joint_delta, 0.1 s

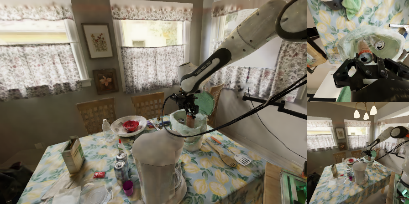R joints -30 18 11 -112 -18 128 105, 557 -235 257, -8 -16 -98, 93 -38 -2, 57. Camera 226 477 663, 64 -68 -36, -75 -66 -7

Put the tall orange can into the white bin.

R507549486474471580531501
